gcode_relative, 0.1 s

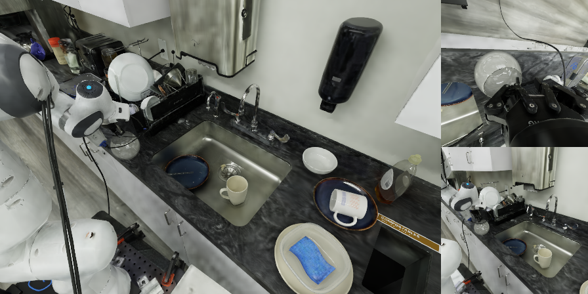R 419 406 107, 26 43 -86, 1 89 45, 44. Camera 35 -391 744, 60 38 -70, 54 -84 0

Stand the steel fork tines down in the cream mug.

G91 G1 X2.9 Y0.0 Z13.7 A1.4 B0.4 C-0.5 S43.8
